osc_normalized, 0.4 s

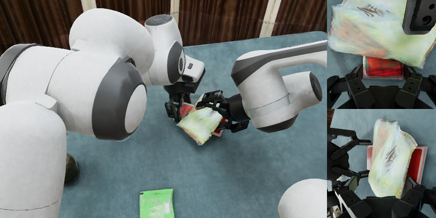R 488 -190 64, 38 59 -71, -37 -61 -70, 85. L 556 -130 21, -14 -20 -97, -84 54 1, 70. Camera -99 39 887, 61 -10 -79, -16 -99 0

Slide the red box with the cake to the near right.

[-0.062, -0.099, 0.029, 0.000, 0.000, 0.000, -1.00, 0.000, -0.006, -0.002, 0.000, 0.000, 0.000, -0.20]
